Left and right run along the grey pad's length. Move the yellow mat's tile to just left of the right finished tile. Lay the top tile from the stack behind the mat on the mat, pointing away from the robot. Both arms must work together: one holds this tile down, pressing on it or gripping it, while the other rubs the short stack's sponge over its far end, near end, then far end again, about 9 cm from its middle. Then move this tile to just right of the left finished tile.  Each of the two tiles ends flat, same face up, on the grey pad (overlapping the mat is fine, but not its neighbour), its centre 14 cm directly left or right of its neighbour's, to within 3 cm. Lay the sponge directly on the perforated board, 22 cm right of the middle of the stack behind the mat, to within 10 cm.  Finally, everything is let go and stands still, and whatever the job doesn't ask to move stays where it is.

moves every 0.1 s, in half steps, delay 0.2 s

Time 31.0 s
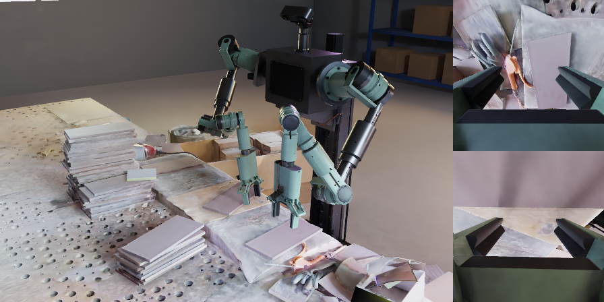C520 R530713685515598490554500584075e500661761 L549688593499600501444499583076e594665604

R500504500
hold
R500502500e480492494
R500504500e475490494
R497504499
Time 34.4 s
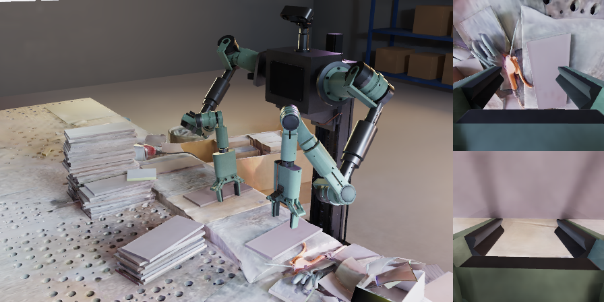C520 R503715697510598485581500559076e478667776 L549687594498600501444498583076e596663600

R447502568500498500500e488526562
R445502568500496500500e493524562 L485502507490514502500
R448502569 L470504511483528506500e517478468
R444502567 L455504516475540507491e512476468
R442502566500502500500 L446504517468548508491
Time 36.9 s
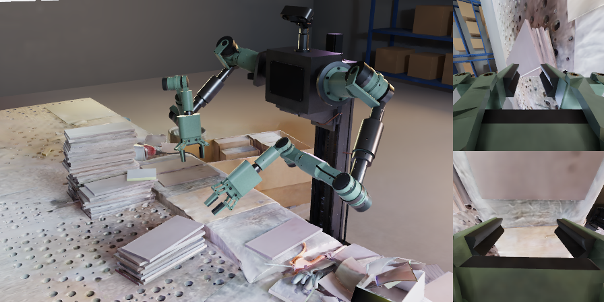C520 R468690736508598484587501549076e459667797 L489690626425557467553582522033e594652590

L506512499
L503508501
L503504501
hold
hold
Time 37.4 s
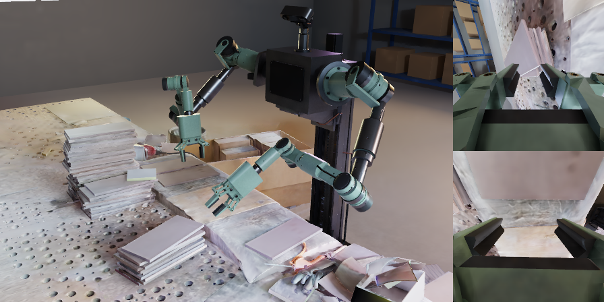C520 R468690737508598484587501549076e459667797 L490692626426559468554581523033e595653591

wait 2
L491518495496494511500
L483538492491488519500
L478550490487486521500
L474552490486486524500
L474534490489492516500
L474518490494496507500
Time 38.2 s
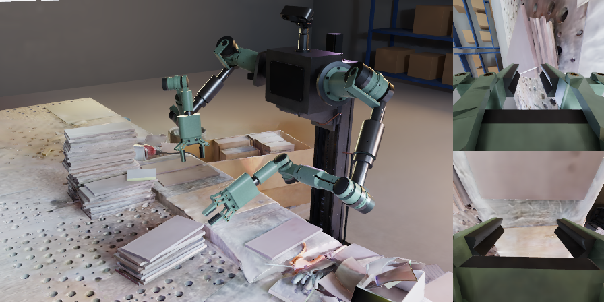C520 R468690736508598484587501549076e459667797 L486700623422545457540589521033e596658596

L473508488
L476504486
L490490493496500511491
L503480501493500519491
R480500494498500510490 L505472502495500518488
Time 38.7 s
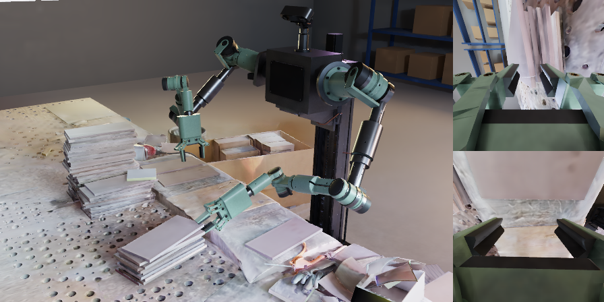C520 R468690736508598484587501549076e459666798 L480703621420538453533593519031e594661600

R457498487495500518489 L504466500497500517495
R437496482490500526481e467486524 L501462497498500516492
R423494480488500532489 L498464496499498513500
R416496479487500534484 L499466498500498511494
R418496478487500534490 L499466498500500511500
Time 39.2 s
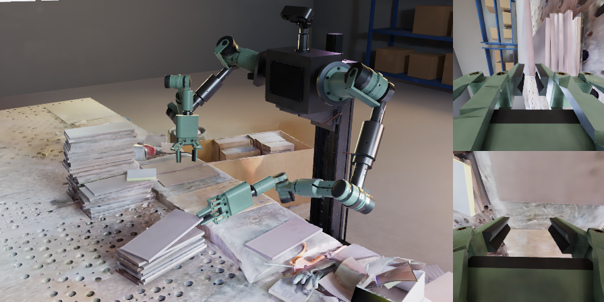C520 R458689733494597479586516549058e455665801 L480696621416524452518597516015e596662601

R420496479487500534483 L499480498501500506488
R420498479487500534490 L500494500501500502489
R418502478487500534482 L500500500500500500492
R419504480487500534489e508514551 L500500500500500500492
R419506481487500534482e516518554 L500490500500500500492
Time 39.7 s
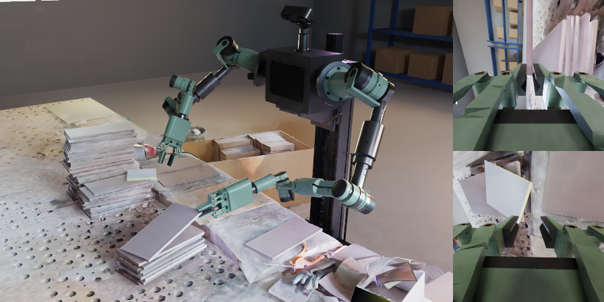C520 R434688726460585465573552544030e450664813 L480690621415519451512598517009e597661600

R420508479486500537490 L500482500
R435506483488500532488 L500478500
R449508490491500524495 L500478500
R472504495497500512500 L499486498
R494502501 L499496498
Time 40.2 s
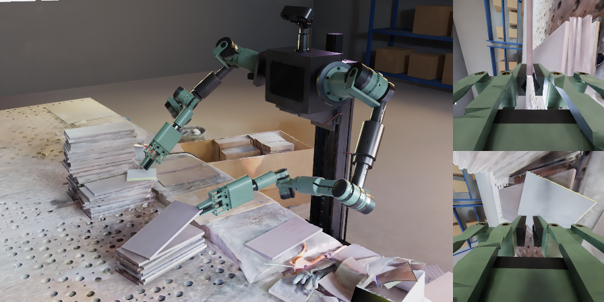C520 R416689721439566457555575537008e451666824 L480688621415520451513598517009e597661600

hold
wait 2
L511500515498506501492
L525502531498510501492
L544506550500518500492
L557508564501524502492
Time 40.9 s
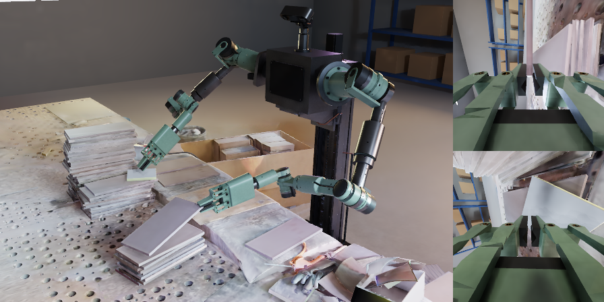C520 R414690721436564457553577536005e451667827 L482686624413518454512598516009e599660598

L568510575499528503492
L574512583496530502492
L575512585498532501492
L576510582498532501492
L576510582496530502492
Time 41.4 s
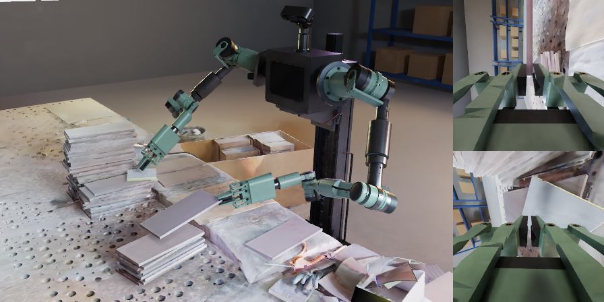C520 R414690721436564457553577536005e451667827 L499689643404517476515598512009e610660593

L575512585498530501492
L576510586498532501492
L575510585499532503492
L565520572499524503492e533502501
L556530561498518501492e527512512
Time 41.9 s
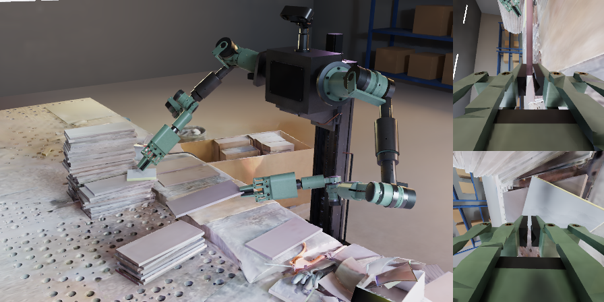C520 R414690721436564457553577536005e451667827 L519691666401516506516599506009e619658589

L539538542500510500492
L526542528
L518538520
L515536519
L507522525498496495514
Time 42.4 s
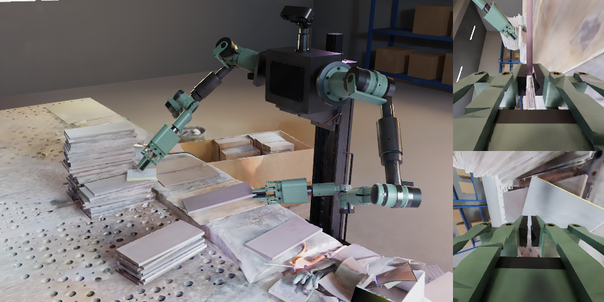C520 R414690721436564457553577536005e451667827 L530701678402515517515599503009e624662594

L498510536498490490500
L494508540500496485505
L491506543501506482500
L488504542501508482500
L488506541499508483500
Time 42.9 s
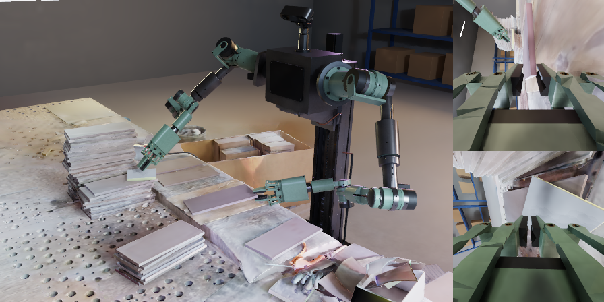C520 R414690721436564457553577536005e451667827 L530705687404525514526597502016e623667601

L486508541498510481507
L485508540497510479507
L482508539497512479510
L481508541497512479506
L493506527497508484506e480506513
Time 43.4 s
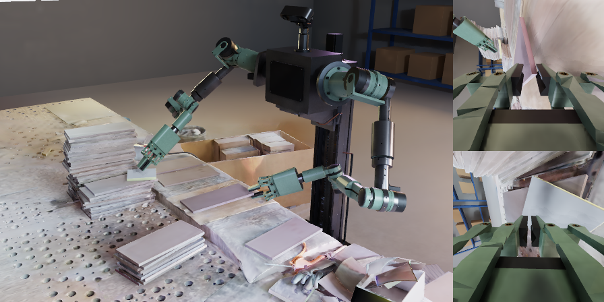C520 R414690721436564457553577536005e451667827 L527708698412543522543590496022e616668604

L506504517497506488500e501506508
L520502504499502494500
L528502494
L518502496
L504502498
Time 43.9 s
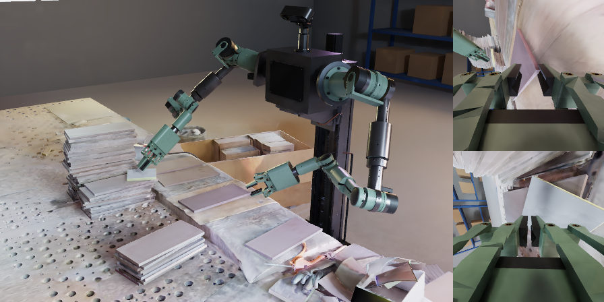C520 R414690721436564457553577536005e451667827 L527707703417550526550586492026e612669605

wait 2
R500502500
R500504500
R500504500
R500504500
R500506500
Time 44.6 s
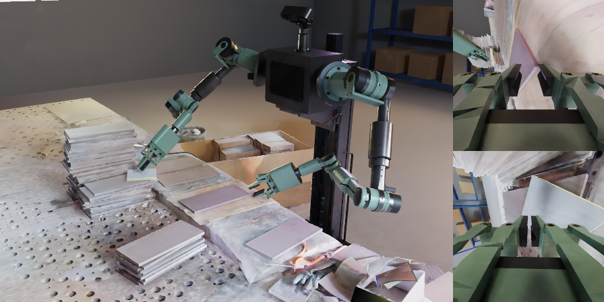C520 R414690721436564457552577536005e451667827 L529708702417550526550586492026e614669605

R500506500
R500504500
R500504500
R500504500
R500506500
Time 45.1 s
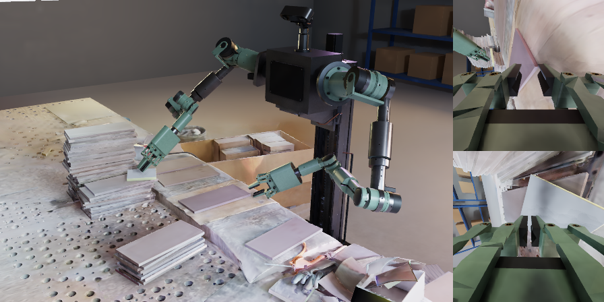C520 R414691721436564457552577536005e452667827 L529708702417550526550586492026e614669605

R500506500
R500504500
R500504500
R500506500e511508504
R500506500e512508503
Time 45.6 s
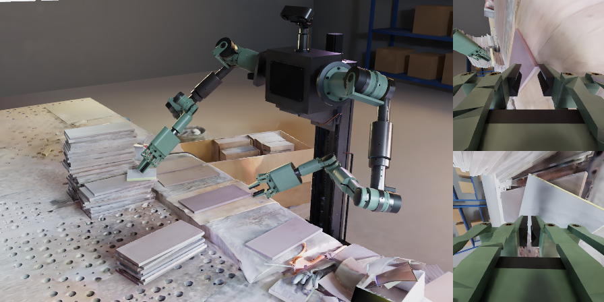C520 R414692721436564457552577536005e452667828 L529708702417550526550586492026e614669605

R500504500
R500504500
R500504500
R500506500
R500506500
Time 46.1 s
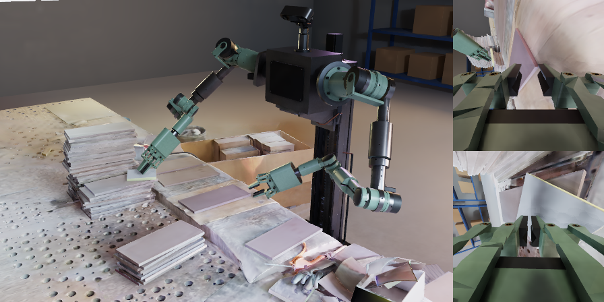C520 R414694721436564457552577536005e454668828 L529708702417550526550586492026e614669605

R500504500
R502504499
R500500500
R500500500
hold
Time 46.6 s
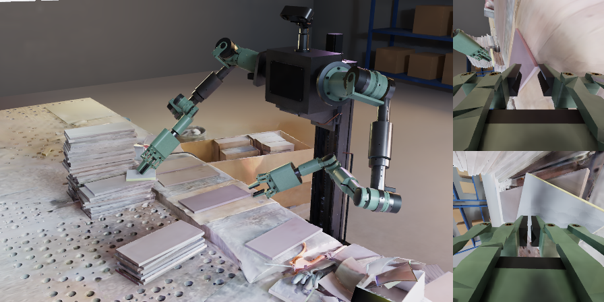C520 R413694721436563456552578536005e454669828 L529708702417550526550586492026e614669604

hold
R503502503 L492484493
R510504507 L484468483501500497500
R518504512 L454470466509492485500
R525504517 L430476450517486475500
R531494521500496500500 L433482458524480465500e441476485
R535484524500492500500 L444490468527476457500e436482500
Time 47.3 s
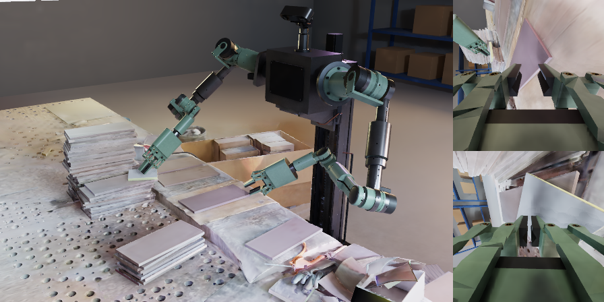C520 R416694723436563456552578535005e455668833 L520702696422557525559581501026e607665601

R536478536496474502511 L455492478531476456496
R530474548494456505511e484452656 L465500485530476454500
R525480555492450506517e480418686 L465498485528476455493
R512486560491450504511 L466498487529476456500e449478503
R513490562494446505516 L465498485529476456495e457480506
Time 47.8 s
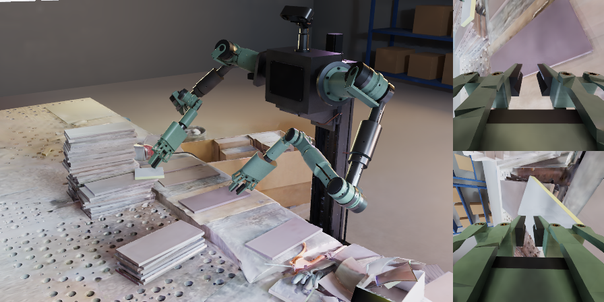C520 R426689732450559436537581545016e452657857 L509702689446579528582544536021e590658599

R513486562494446505511 L466496487531474456500
R510490557495456504514e476348592 L474500492525480463500
R503488547495464502509e473368552 L477498493520484471500
R499494527498482501506 L488496497509492485500
R493492508
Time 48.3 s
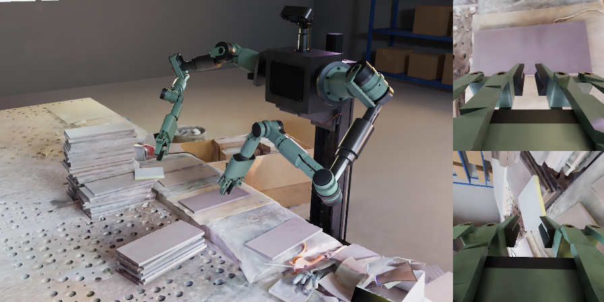C520 R432687746484553417509585552035e445623889 L501702685470587539581502559016e579652600

R502498499
hold
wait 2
R499522492487498501500
R497542484476498504500
R499556478469500505500
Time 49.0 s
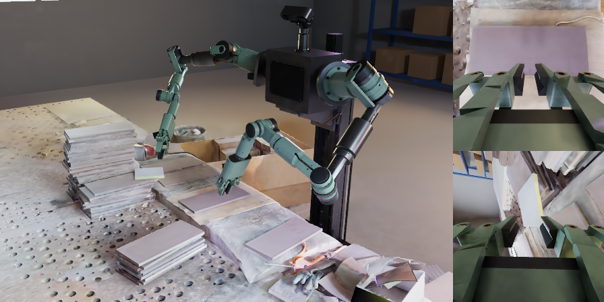C520 R429686746484549414508587548035e444619890 L500701685470587539580500560016e578651600

R502562471467500504500
R503538462477500502500
R498514457487498501500
R495506459492500501500
R495502460493500503500
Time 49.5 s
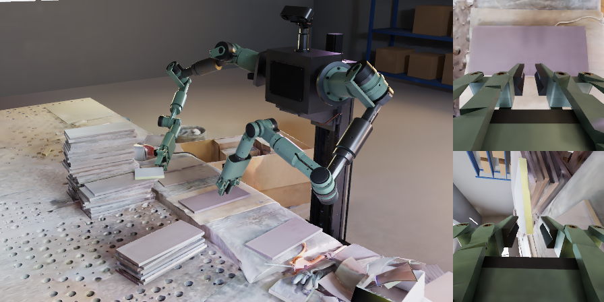C520 R428698738483528406505596528035e447634886 L500701685470587539580500560016e578651600

R499494483494500505488
R501482502494500507488
R502480505495498509477
R503478503495498513486
R503488501497498508482 L495508504
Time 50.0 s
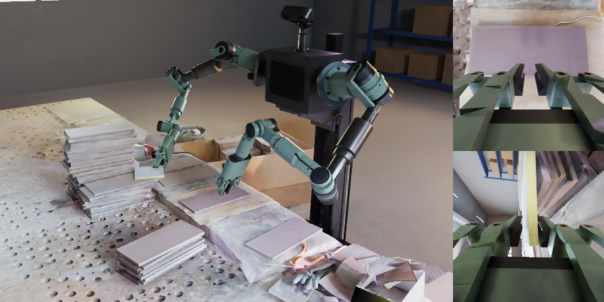C520 R428696734482522404500597522018e448639882 L500701685470587539580500560016e577651600

R503498501500500500490 L493518508
R504492505501500502490 L492522510500502500493
R507484506500500500490 L492524510500502500493
R510482507 L491522509500500500495
R510482507 L491520509
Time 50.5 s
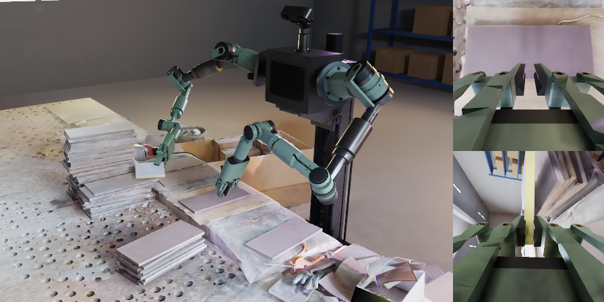C520 R429693735482520404495598521009e449638884 L499705687471587539581500559007e577652602

R506490504 L494512505
hold
hold
hold
hold
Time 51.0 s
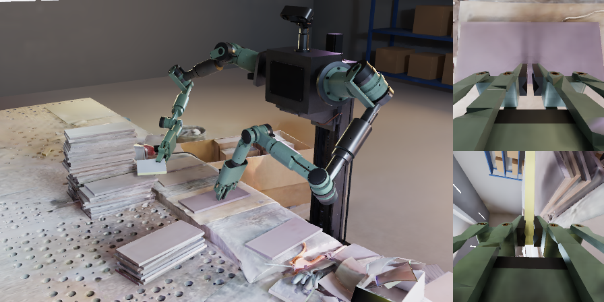C520 R430690735482520404495598521009e450637886 L497708688471587539581500559007e577653603

L500502500
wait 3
L500506500
L500506500
L502504499
L500504500
hold
L500502500
hold
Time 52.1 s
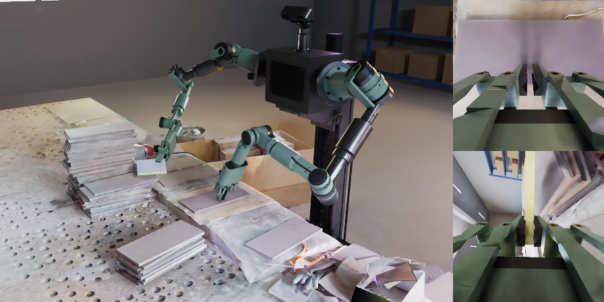C520 R430690736482520404495598521009e449637885 L497709688471587539581500559007e577653603

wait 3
L500502500
hold
R515486485527494497491
R530470469554488493491
R548460446553482496491
R562472428548476498491
R571478418534472502491
R573482414522472501491e458544363
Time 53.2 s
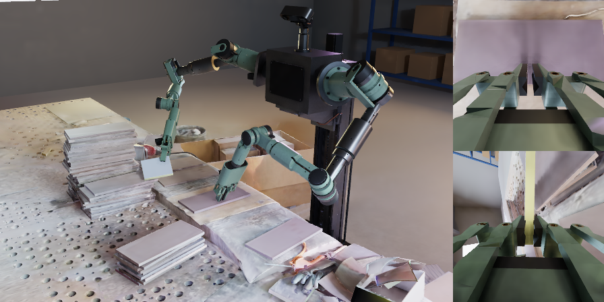C520 R440686726494557418494582557009e438632873 L497709688471587539581500559007e577654603

R576500415506472499491e489556393 L502502499
R579510416491472500491
R576528420474476496491
R569542423464480492491
R554566441455488487491
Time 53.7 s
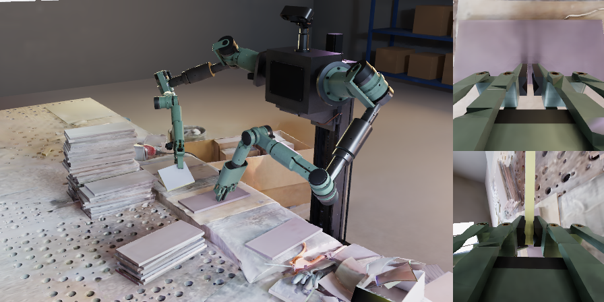C520 R458686705513559420478580556009e432642849 L497709688470587539581501559007e577654603

R539558460463494486491e594598508
R511556471469504485491e644632514
R502544484475508487491e637612513
R511542484486506489491e599574497
R520546480498504490491
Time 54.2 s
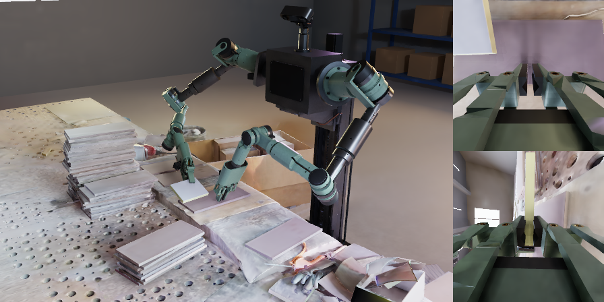C520 R469698693524529407478595524009e449661847 L497709688470587539581501559007e577654603

R512532484
R507522492
R502510499
hold
hold
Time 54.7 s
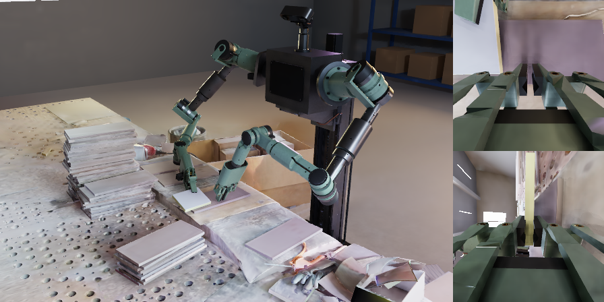C520 R471705690524526406483596522009e462671845 L497709688470587539581501559007e577654603

hold
R487502515
R472502530
R495502548
R524504559
R553504560
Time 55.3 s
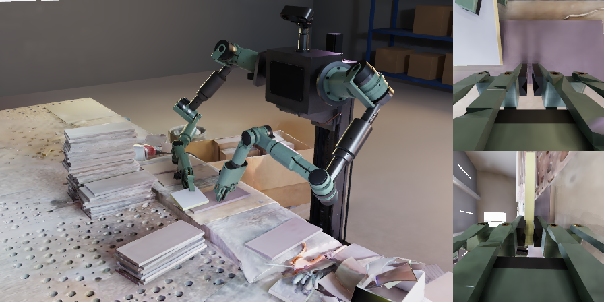C520 R469704695523526406483596522009e464671850 L497709688470587539581501559007e577654603

R572502558
R578504557
R577504555e560500556
R576504558e567498557
R578504557
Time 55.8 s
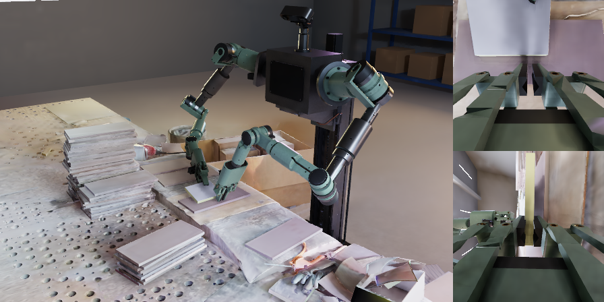C520 R484705709523526406483596522009e472670864 L497709688470587539581501559007e577654603

R578504557
R578504557
R575504541
R572504525
R551502490e532512492
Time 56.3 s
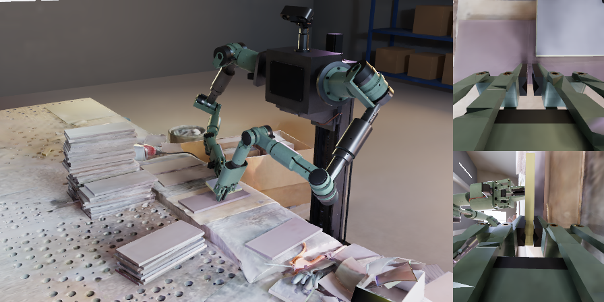C520 R504705723523526406483596522009e489668877 L497709688470587539581501559007e577654603

R530502460e500524465
R499502483
R471502513
R449502514
R435502507
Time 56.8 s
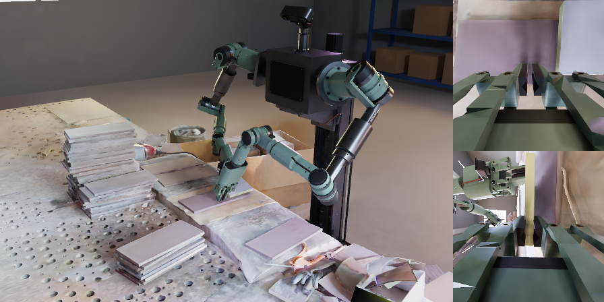C520 R512705722524526406483596522009e492670876 L497709688470587539581501559007e577654603

R425504479
R421502452
R416500444
R418500445e465520441
R420500444e473520440
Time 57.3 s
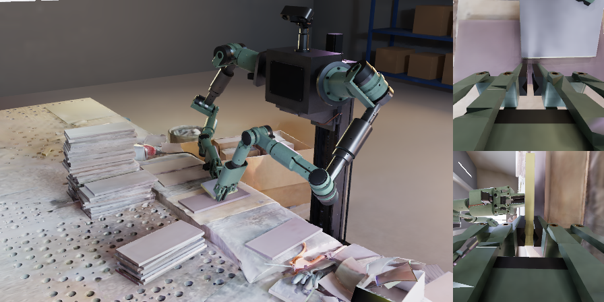C520 R494705715525526407483596522010e483670870 L497709688470587539581501559007e577654603

R420500444
R420500444
R418500445
R441498441
R461498438
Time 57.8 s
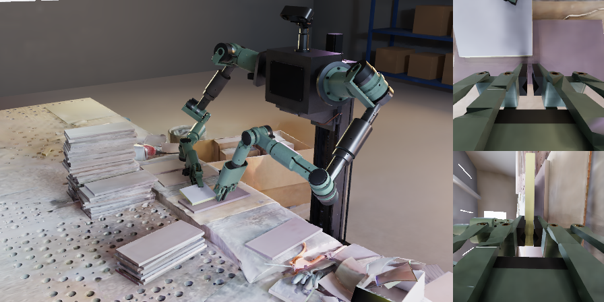C520 R473705700524526406483596522010e473674854 L497709688470587539581501559007e577654603

R498500452e505514452
R528498465e519516469
R523502483
R507502497
hold
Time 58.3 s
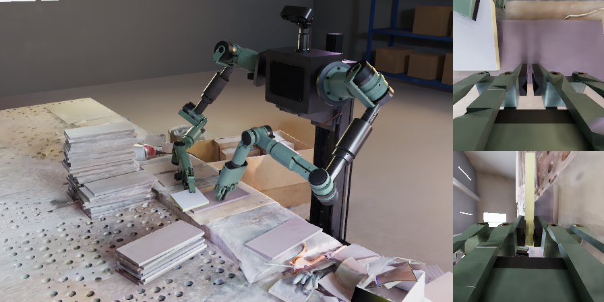C520 R471705689523526406483596522009e470676844 L497709688470587539581501559007e577654603

hold
R493484494
R484468489
R465454476503504501491
R452442462505506502491
R434466446510514507491
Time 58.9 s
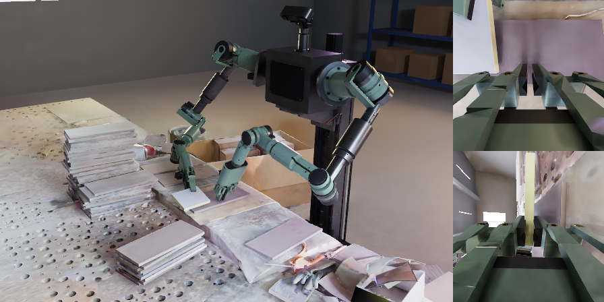C520 R469702688523527407484596524009e467675842 L497709688470587539581501559007e577654603

R422494434514524511490e461484437
R421500430516526511491e488498424
R422502430516524511490
R422504428516524511490
R422502428516526511490
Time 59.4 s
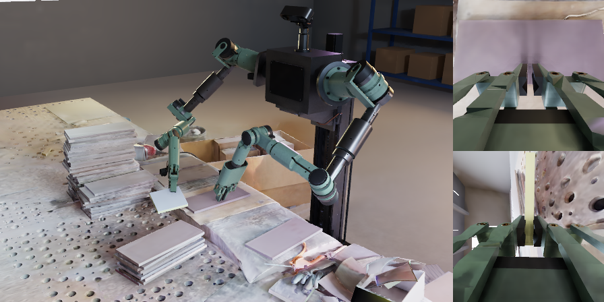C520 R450697673504540408486591539009e456670827 L497709688470587539581501559007e577654603

R428508432515524509490
R434514435514522507490
R453526453509514505490e525496428
R470540472506508504490e522500457
R486546482
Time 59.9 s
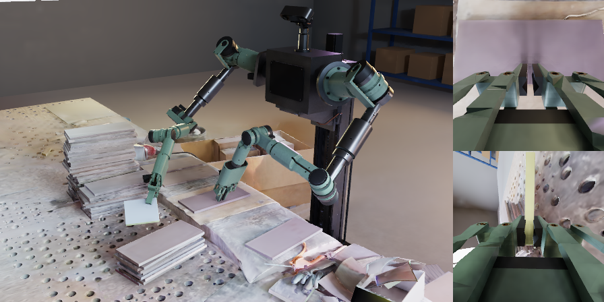C520 R429700654480551416489584553009e460669802 L497709688470587539581501559007e577654603

R491544489
R492538493
R493536494
R495526498504502494514
R496516500508504488507
